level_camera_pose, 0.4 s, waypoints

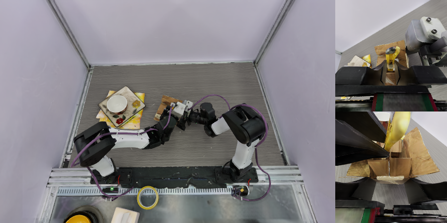R 22 887 483, -91 22 35, 34 -8 94, 80. L -9 806 475, 25 21 94, 89 33 -31, 23. Camera 944, -3 86 50, 100 3 0
R505722371409522535534492594080 L498701369525521594589533469023

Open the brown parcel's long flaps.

R505722371409522535534492594040 L499698369526519595590530470000
